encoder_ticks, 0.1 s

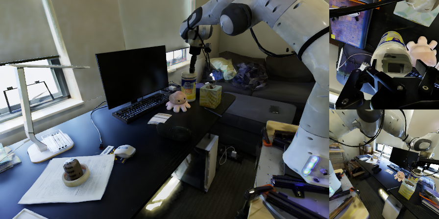R joints -17 51 -33 -67 34 120 -70, 638 -485 229, 17 -6 -98, -30 95 -11, 88. Camera 154 598 499, 51 -74 -44, -84 -54 -5
1851,2628,1670,1284,2432,3410,1257,88

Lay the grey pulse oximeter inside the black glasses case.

1856,2619,1667,1273,2428,3409,1258,88
